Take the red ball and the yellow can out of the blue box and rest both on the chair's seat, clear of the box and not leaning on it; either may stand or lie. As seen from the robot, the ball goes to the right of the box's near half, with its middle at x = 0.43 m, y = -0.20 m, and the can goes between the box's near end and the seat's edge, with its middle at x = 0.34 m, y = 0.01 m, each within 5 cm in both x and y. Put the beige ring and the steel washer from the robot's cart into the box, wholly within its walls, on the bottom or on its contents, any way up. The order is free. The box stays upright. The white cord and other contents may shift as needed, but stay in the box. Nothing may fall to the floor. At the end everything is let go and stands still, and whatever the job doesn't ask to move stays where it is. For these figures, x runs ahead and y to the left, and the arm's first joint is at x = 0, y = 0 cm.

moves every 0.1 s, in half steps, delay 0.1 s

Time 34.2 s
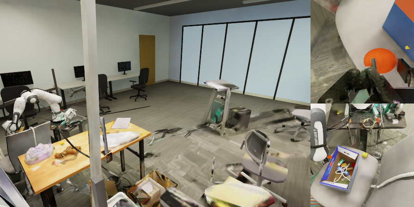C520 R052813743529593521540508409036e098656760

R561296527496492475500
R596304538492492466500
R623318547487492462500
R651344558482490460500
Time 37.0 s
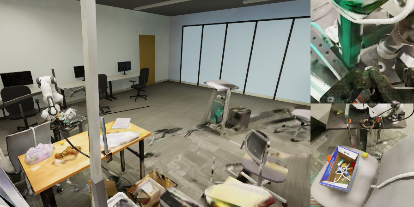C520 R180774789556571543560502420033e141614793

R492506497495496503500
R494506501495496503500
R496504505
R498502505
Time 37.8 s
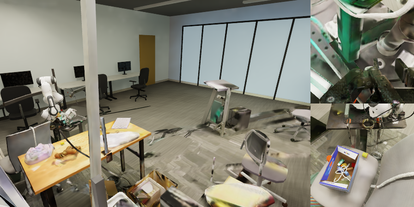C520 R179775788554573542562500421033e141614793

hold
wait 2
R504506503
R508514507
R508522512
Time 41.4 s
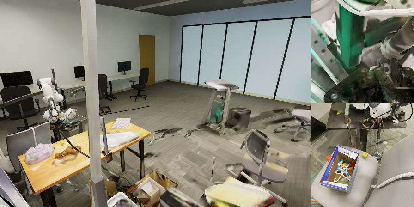C520 R182780792554573542561499421019e144617788

R498494501503500501481
R498494501
R498494501
R498494501
R498494501
R498494501
R498494501
R500494500
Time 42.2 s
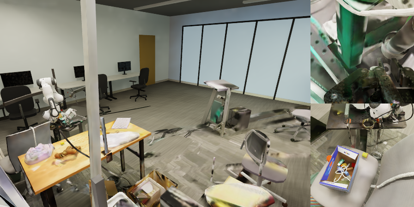C520 R181780792554573542562500421019e144617788

R500494500
R500494500
R500494500
R501496502
R501496502
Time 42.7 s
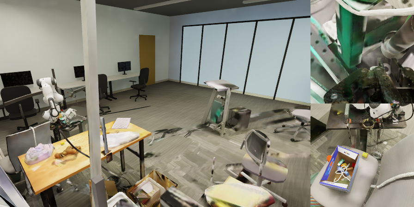C520 R181780792554573542561501421019e144617788

R499496503
R499498503
hold
hold
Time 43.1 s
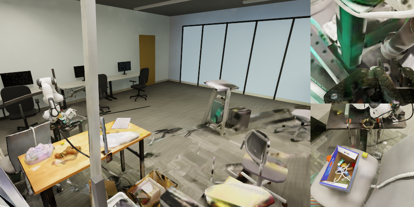C520 R181779792554573542561501421019e144617789

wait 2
R495490494
R491480487
R479454472
R471434461
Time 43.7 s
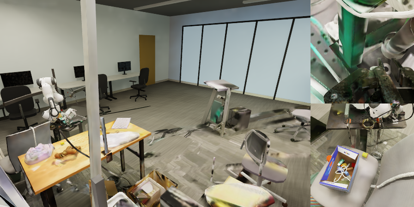C520 R181778791554573543562501422019e143615791

R453402439
R438378424497506499490
R411382404493506499490
R391394392490508498490
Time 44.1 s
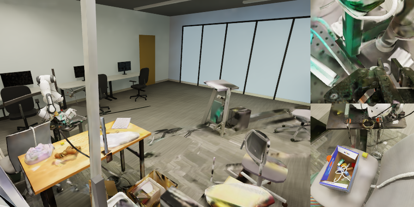C520 R174766783553572545563502422019e136610801

R374424385488508499490
R362450380487508497490
R357476378488508499490
R353494375488506499490
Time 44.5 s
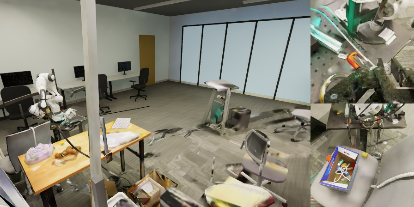C520 R155753768555575537560496420019e128607813

R350510374486504507490
R348524374482506514490
R346536375480508526490
R342544372475512535490
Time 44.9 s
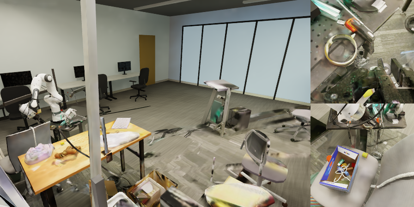C520 R133751751553580527555492417019e124608809

R340552373476514541490
R340556373477516543490
R340562373478518545490
R340568373481518546490
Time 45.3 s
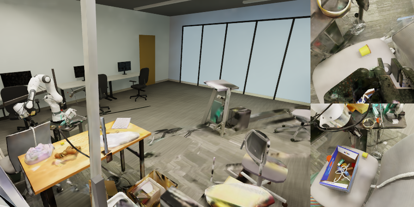C520 R110755735538592512549491413019e122610802

R341580375481518546490
R342590376479520547490
R360604385480518540490
R377616397482514531490
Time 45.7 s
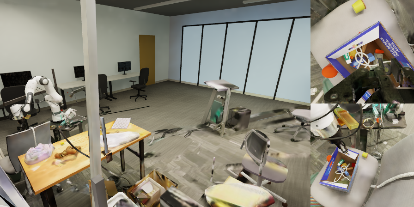C520 R088762719517598497541490409019e120615792

R420618422489510522490
R454614441493504513490
R479588459496498506490
R488560468496496505490
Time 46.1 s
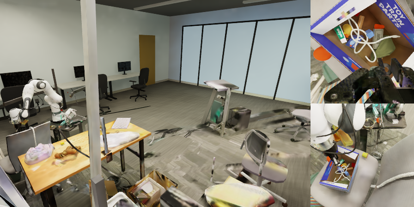C520 R077775711506599492536490407019e118623779

R491536473495494503490
R491524478495494503490
R493520481496496502490
R494520483496496502490
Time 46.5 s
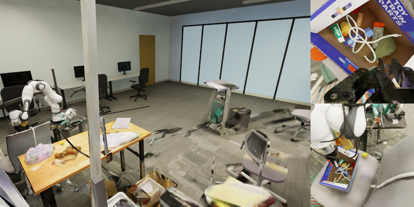C520 R076778709505600492536490407019e117626775

R495522487
R495520491
R497514495
R499506498
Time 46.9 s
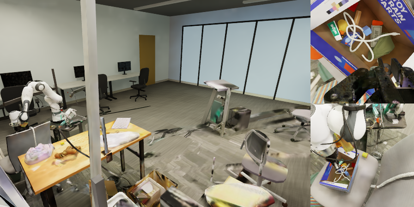C520 R076780707505599490537489408019e116628774

hold
R500494500
R501492502
R501494502
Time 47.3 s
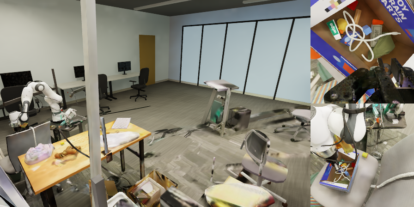C520 R075781707504599490538489408019e116629773

R502494504
R502494504
R502494504
R502494504
R502494504
R503496505
R503496505
R504498507
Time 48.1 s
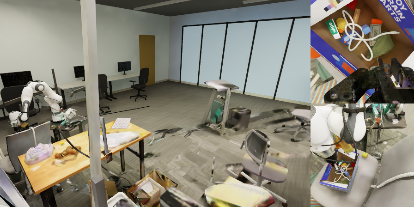C520 R075781706504599490538489408019e116628773

R503500505
R502500504
hold
hold
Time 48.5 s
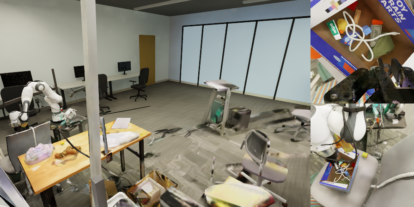C520 R076781707505599490537489408019e116628773

hold
R504522498
R504544495
R511588490
R511628481500496500490
R505652475
R500662469499494503490
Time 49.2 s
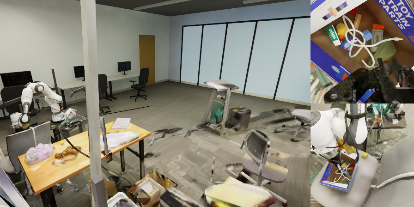C520 R079789708506599491537489408019e114633770

R494654467496492502490
R493640465496492502490
R492620466496492500490
R492606466495490498490
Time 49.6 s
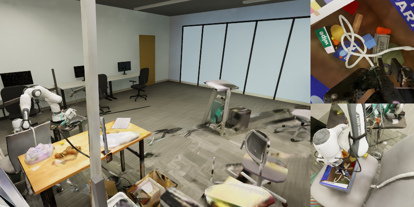C520 R080807707506599492541490409019e108646761

R493590468495490498490
R493580472495490498490
R492570475496492500490
R493564477496492500490
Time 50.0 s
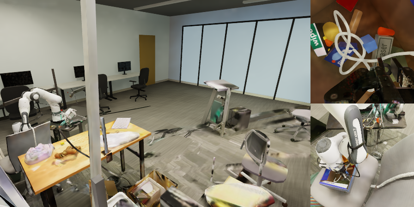C520 R079818705508599492544489411019e104656757

R494550480496494500490
R495538482496494502490
R495530487
R496524488
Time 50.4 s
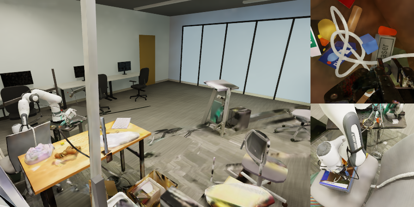C520 R079822703509599491546488412019e102660756

R497522490496498502514
R497522490496498502508
R498520492498498501508
R497516495
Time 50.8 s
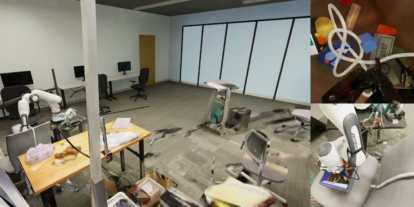C520 R079823702509599490547487413027e102661756

R498510496
R499502498
R502498499
R502496499
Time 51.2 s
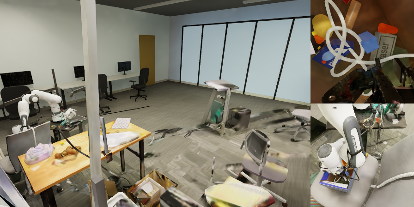C520 R078825702508599490547487413027e101663756

R503496501
R501496502
R501496502
R501496502
R501496502
R501496502
R501496502
R501496502
R501496502
R501496502
R501496502
R502496504
R502498504
R502498504
R502498504
R502498504
R501484506501504502500
R502468508501506502500
R502454508501510502500
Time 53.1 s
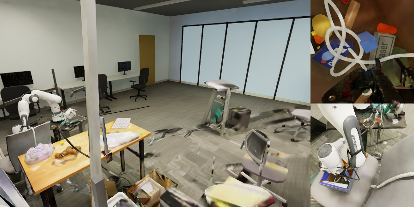C520 R078824702508599490548487413027e101662756

R501446506502512504500
R502436508502514504500
R503430510502514504500
R505418513503514501500
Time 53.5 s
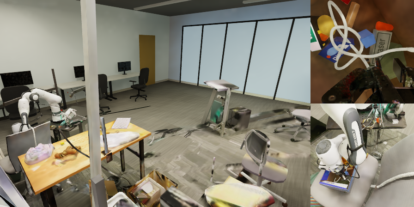C520 R078817702506599489545488412027e103656758

R504408516503514501500
R500386518503512501500
R499366521502512499500
R507344528501510497513
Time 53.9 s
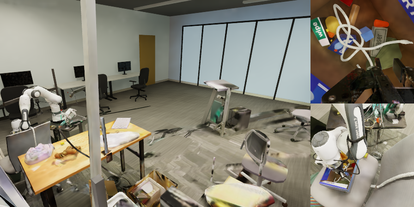C520 R076805704504599490541489410027e108645762

R515328537501508497513
R544330563502512495509
R571340585504516494500
R600364608507526492500
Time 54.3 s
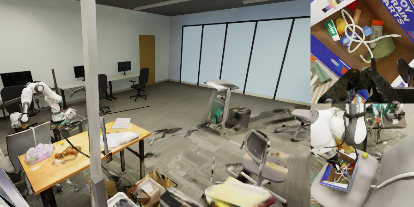C520 R077782708505599490538489408040e115629774

R618382621512534492500
R631402628515540494500
R635414631518542495500
R637428632521544501500
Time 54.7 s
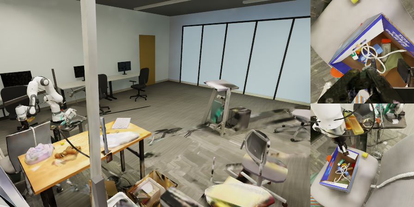C520 R092767725506600496524495403039e123614793

R636434630522544504500
R635444627525546510500
R633452623527546513500
R627468617526544516500
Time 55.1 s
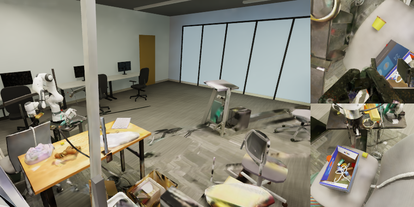C520 R113760746503599511504511401039e124607815

R621484613525542519500
R595514593520536517500
R569540573514530515500
R540554543509520509500
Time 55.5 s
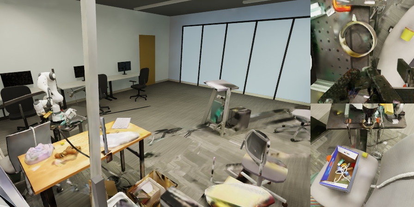C520 R130759765498597524485524404039e126605825

R520564517505514504500
R510550493499510503500
R508534480498508501500
R507520474498506501500
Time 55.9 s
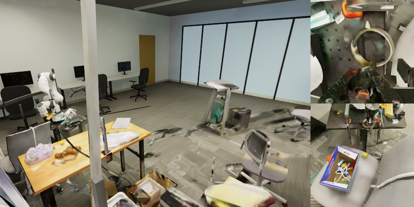C520 R133766773497596528479527406039e128606820

R510510470496506500500
R510504468496506500500
R510504468496504500500
R509504473
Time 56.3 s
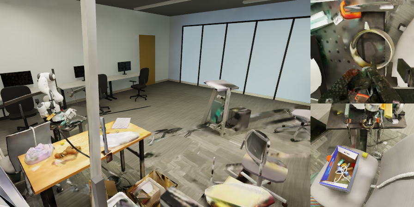C520 R133768772498596528478527406039e129606817

R506504481
R502504490
R500502496
hold
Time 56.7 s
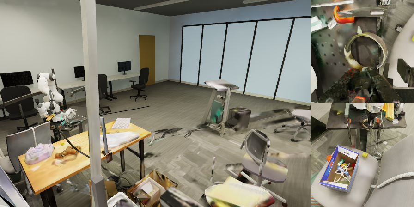C520 R134768769497596527477526406039e129606815

hold
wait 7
R499516507
R497534511
R496548513
